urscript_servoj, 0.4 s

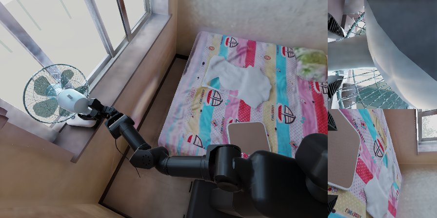R joints -4 -78 72 -108 -39 -41 -14, 314 -219 196, 75 61 -26, 63 -78 -1, 94. L joints 12 59 47 -49 58 5 37, 120 1037 384, -8 98 -18, 99 9 5, 63. Camera -152 385 1164, 47 20 -86, 32 -95 -4
servoj([-0.0669, -1.3660, 1.2529, -1.8928, -0.6728, -0.7085, -0.2466]) # right
rq_move(0) # right
servoj([0.2037, 1.0300, 0.8273, -0.8506, 1.0173, 0.0957, 0.6431]) # left
rq_move(85) # left

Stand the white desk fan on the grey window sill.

servoj([0.1864, 1.0431, 0.7791, -0.8045, 1.0029, 0.1051, 0.6330]) # left
rq_move(194) # left
